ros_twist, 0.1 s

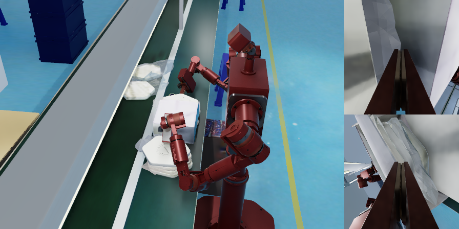R 340 -426 93, 19 92 -34, -42 -23 -88, 0. L 352 -27 99, 0 -71 -71, 0 -71 71, 0. Camera 122 1552 1300, 11 -82 -56, -99 -14 0

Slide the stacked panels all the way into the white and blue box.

right_twist: {linear: {x: -0.001, y: -0.015, z: -0.016}, angular: {x: -0.35, y: 0.60, z: -0.18}}
right_gripper: {position: 0.000}
left_twist: {linear: {x: 0.004, y: 0.004, z: 0.000}, angular: {x: 0.00, y: 0.00, z: 0.00}}
left_gripper: {position: 0.000}
